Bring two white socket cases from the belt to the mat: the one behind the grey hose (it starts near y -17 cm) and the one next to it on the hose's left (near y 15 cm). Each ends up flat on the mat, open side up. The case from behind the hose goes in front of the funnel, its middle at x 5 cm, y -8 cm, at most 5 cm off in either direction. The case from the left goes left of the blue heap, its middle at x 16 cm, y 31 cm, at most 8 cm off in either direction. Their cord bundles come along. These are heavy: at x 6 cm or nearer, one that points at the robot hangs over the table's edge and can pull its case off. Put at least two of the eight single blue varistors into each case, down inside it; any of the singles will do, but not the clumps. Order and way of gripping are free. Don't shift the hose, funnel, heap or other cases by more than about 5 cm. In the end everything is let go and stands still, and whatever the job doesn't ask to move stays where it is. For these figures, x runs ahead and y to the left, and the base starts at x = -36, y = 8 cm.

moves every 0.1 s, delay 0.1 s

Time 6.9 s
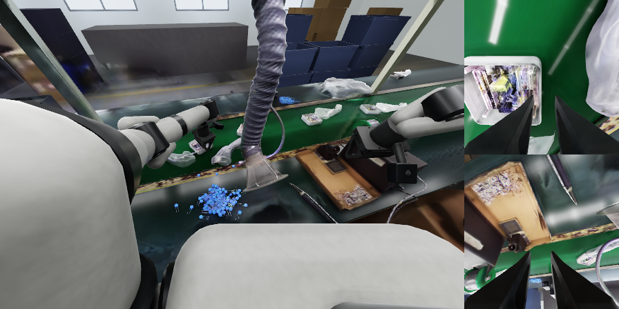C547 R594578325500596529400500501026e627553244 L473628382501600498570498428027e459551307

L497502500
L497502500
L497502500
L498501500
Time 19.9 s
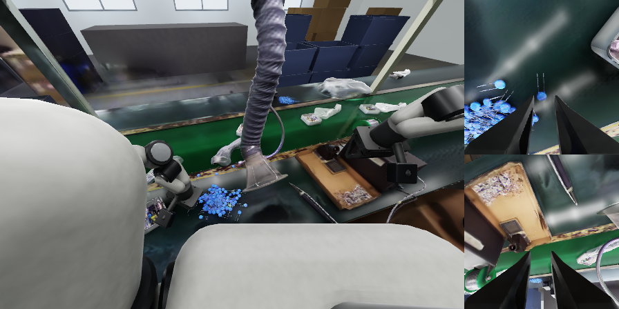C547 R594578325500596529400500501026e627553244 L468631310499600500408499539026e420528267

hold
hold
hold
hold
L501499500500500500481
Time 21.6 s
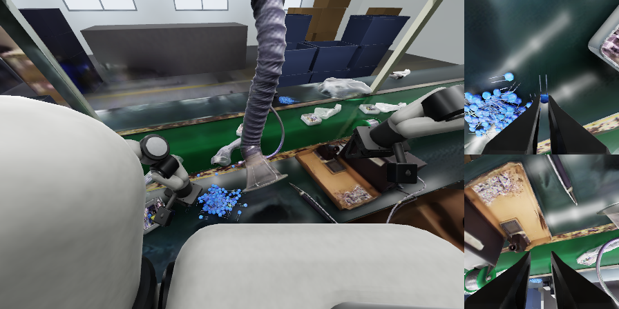C547 R594578325500596529400500501026e627553244 L467624309501600499406501535010e420524264

L472487499501473501500
L468496497500469500500
L464498496500469501500
L461498498500468502500
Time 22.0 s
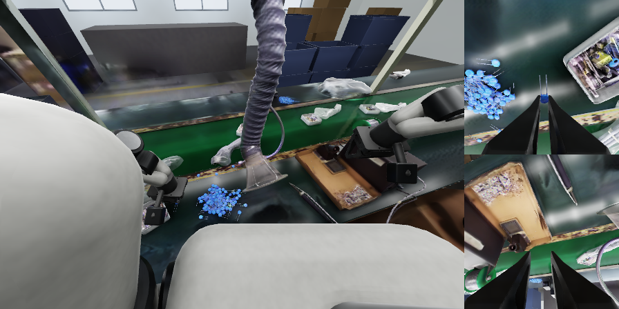C547 R594578325500596529400500501026e627553244 L457619308501600500400501499010e419516255

L462498496500469501500
L463498497500469501500
L463498496499469501500
L473507497499478501500
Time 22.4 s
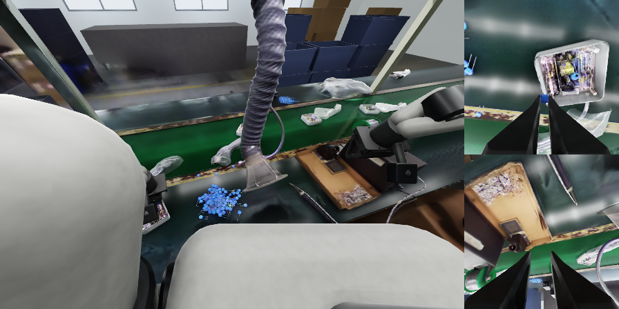C547 R594578325500596529400500501026e627553244 L440618308500600500413500450010e420512247

L482517497499486501500
L495521495499494499500
L502519497
L503511500
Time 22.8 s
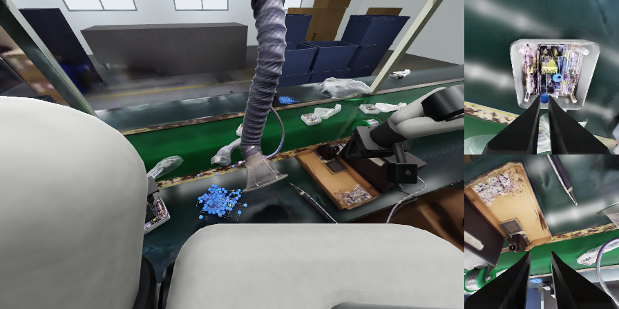C547 R594578325500596529400500501026e627553244 L435624307499600500420499439010e420512247

L502504500
hold
hold
hold
L500498500500500500518
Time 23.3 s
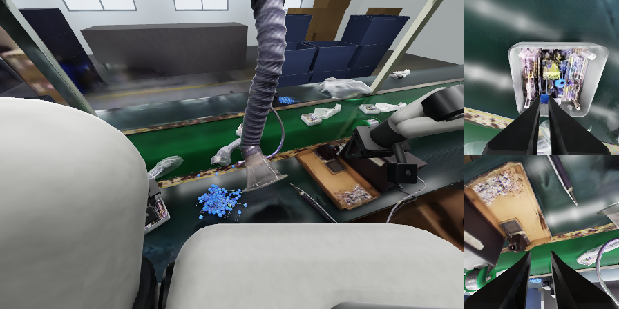C547 R594578325500596529400500501026e627553244 L435626307499600499420499440010e419514248

L500497500500500500518
L501484502500500500512
L503471503
L512466522500496500500
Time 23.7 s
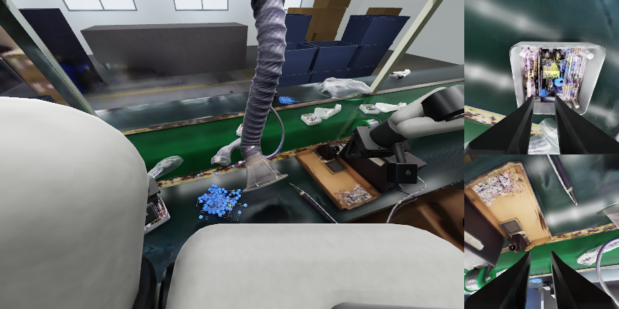C547 R594578325500596529400500501026e627553244 L436622307500600499421499439026e419513248

L519469541501491500500
L528482554501489500500
L530492557500488500500
L531496558500488499500
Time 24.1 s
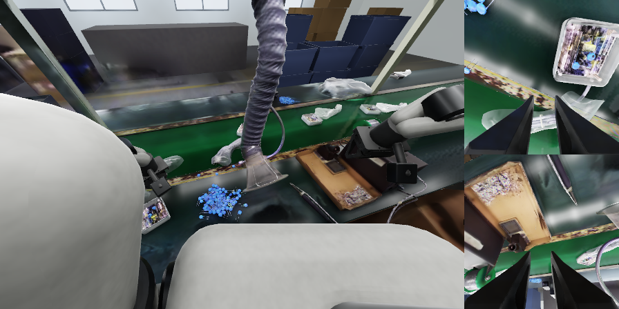C547 R594578325500596529400500501026e627553244 L442614323499600500430499428026e420514253

L533497556499488499500
L533500554499487499500
L536501555499487499500
L538503553499487499500
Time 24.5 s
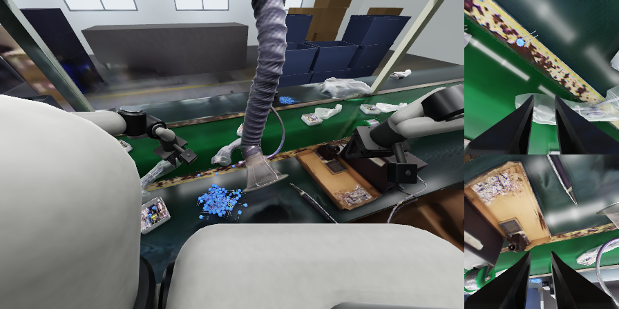C547 R594578325500596529400500501026e627553244 L454613350498600501448500414026e423526273

L541505552499487498500
L543507550499486498500
L543507551499486499500
L540506546499488499500
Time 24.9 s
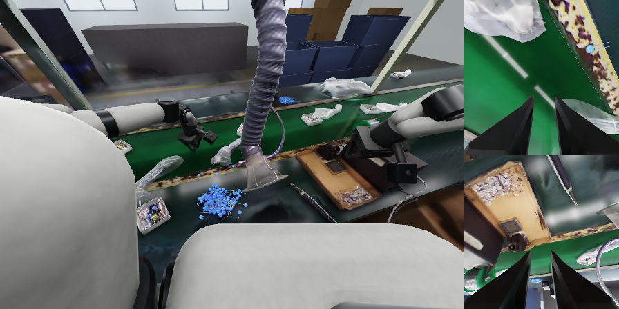C547 R594578325500596529400500501026e627553244 L466614370499600500466500406026e432536289

L537505541499489499500
L529504528499492499500
L521503518499495499500
L512501508
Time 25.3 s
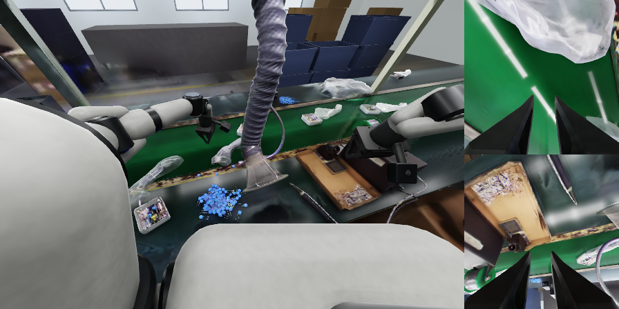C547 R594578325500596529400500501026e627553244 L478616385500600500480500402026e446543301

L502500502
hold
hold
hold
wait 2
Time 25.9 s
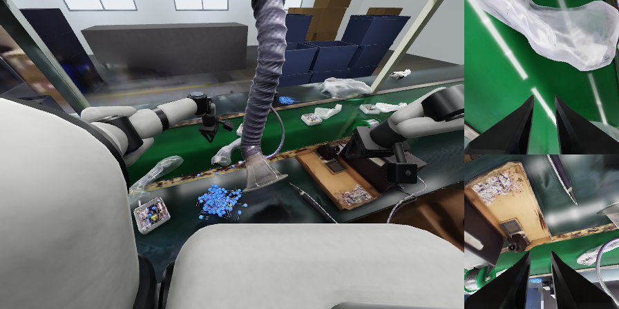C547 R594578325500596529400500501026e627553244 L480617386500600500481500402026e449544303

B505501494
B508502488
B511503485
B513503482
B514504482
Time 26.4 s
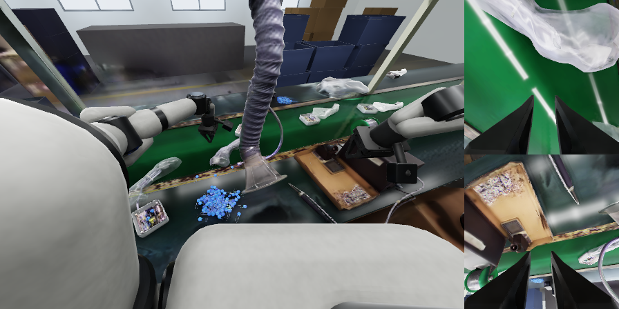C546 R592580322500596529400500502026e624555241 L477618384500600499481499402026e446546301

B514504482
B514504482
B514504482
B513504482
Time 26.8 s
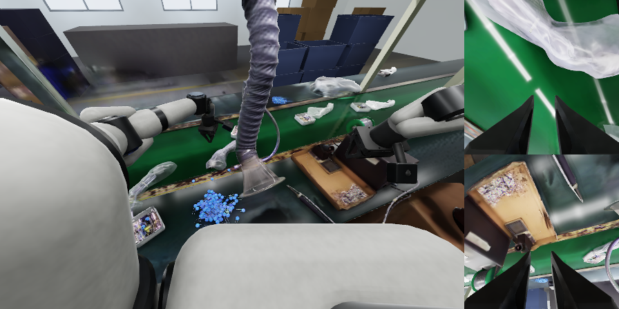C546 R589580322501596529400500503026e620555240 L475618385500600499480499402026e443546302

B513504482
B513504482
B514504482
B514504482
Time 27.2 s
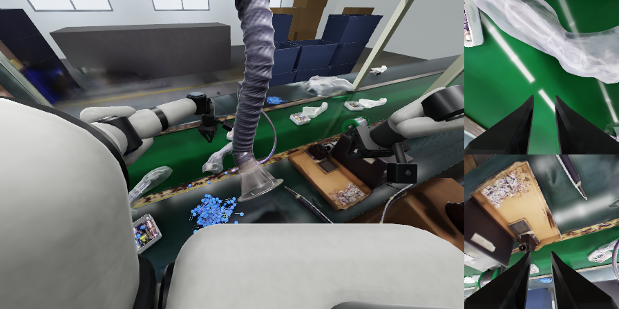C546 R587582321501596529400500502026e619556239 L473620383500600499480499402026e442548300

B514504482
B514504482
B514504482
B514504482
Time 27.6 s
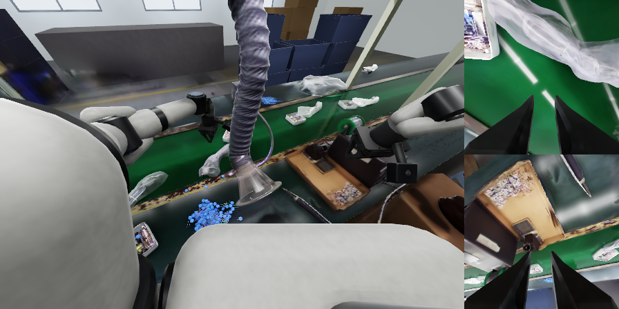C546 R591577327500596529400500502026e623552246 L476615389500600499481499402026e445543305

B514504482
B514504482
B513504482
B513504482
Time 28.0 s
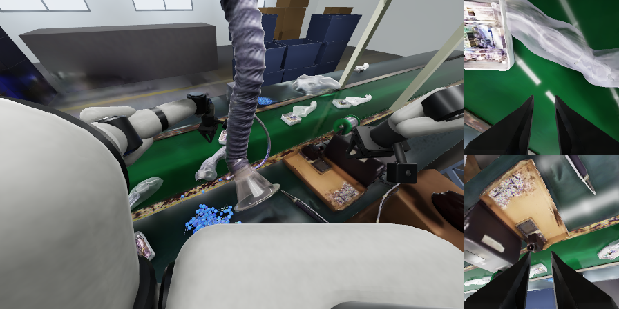C546 R590577320501596529400500503026e621552239 L476615383500600499480499402026e444543300

B513504482
B514504482
B514504482
B511502488
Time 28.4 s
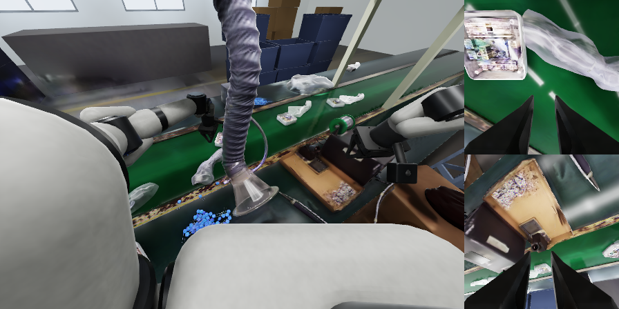C546 R588581325501596529400500503026e619556244 L474619389500600499479499402026e442547305

B507501494
hold
hold
hold
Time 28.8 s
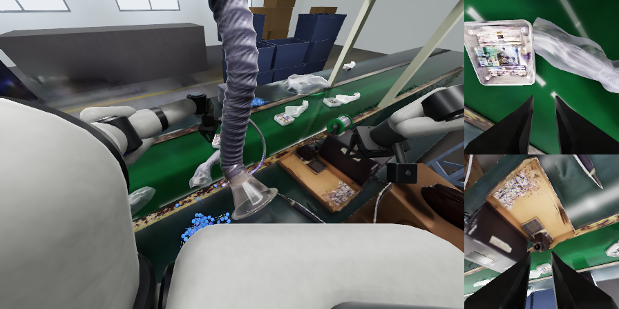C547 R586575324500596529400500501026e618550243 L471613385500600499481499402026e442542302

hold
L511503505501498500500
L522507509501496500500
L523520507
L518532503
L506530500
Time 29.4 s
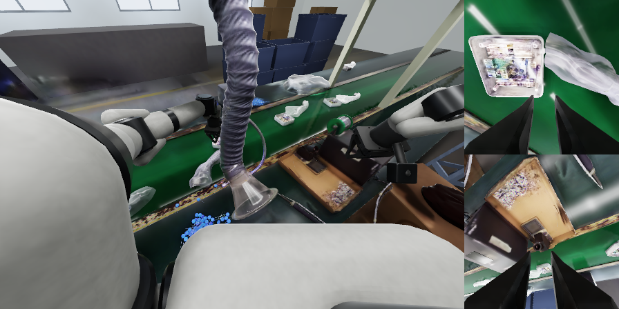C547 R586575324500596529400500501026e618550243 L477618388499600500485500401026e447544304

L501522498
L503510501
L504503502
L505501502
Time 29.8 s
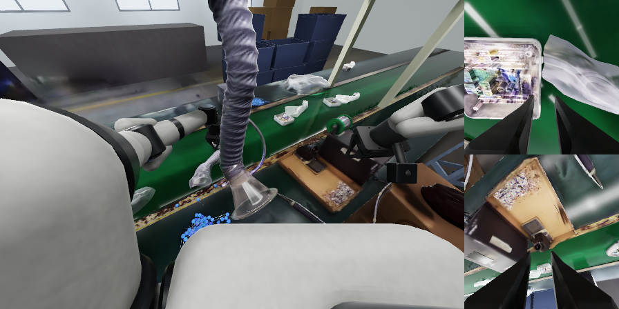C547 R586575324500596529400500501026e618550243 L476626387499600498486498401026e449548305

L503500502
L502500501
hold
L502499501
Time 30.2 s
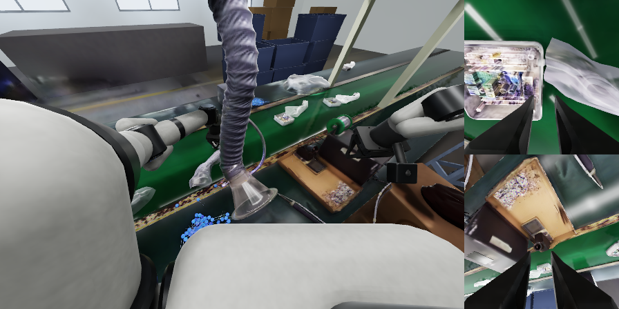C547 R586575324500596529400500501026e618550243 L477626387499600499486499401026e449548305

hold
hold
hold
L501500500500500500474
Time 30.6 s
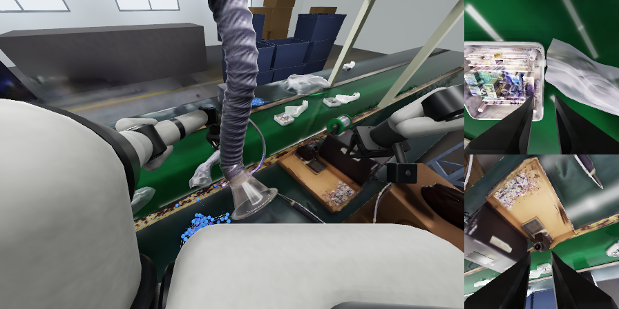C547 R586575324500596529400500501026e618550243 L477626387499600499485499401026e449548305

L501500500500500500474
L500500500500500500487
hold
hold
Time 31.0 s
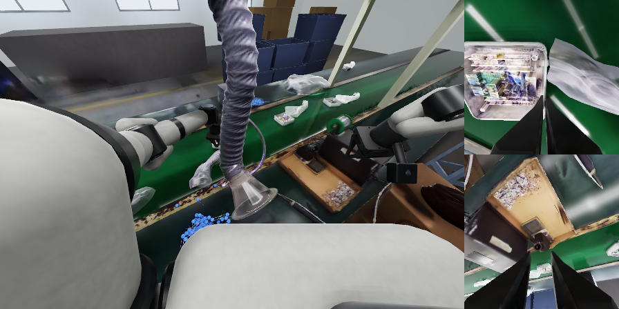C547 R586575324500596529400500501026e618550243 L477626388500600500485500401002e449548305

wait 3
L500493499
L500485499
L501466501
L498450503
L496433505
